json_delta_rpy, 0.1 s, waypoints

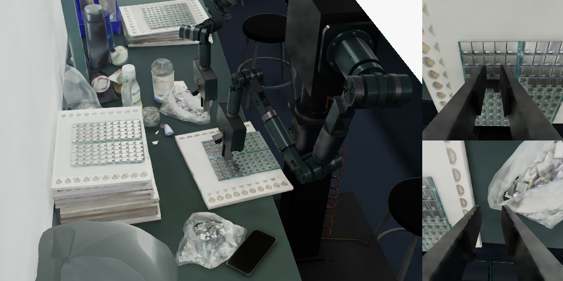R 336 -211 89, 0 -1 -100, 13 -99 1, 24. L 304 52 71, 10 1 -99, 14 -99 0, 16. Camera 579 1542 1306, -12 -78 -61, -99 15 0

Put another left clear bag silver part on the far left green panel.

{"right": {"position": {"x": 4.6, "y": -18.0, "z": 1.9}, "rotation": {"roll": 0.0, "pitch": -0.1, "yaw": -0.1}, "grip": 0.29}, "left": {"position": {"x": -11.2, "y": -30.5, "z": -25.0}, "rotation": {"roll": -0.2, "pitch": 0.0, "yaw": -0.3}, "grip": 0.12}}
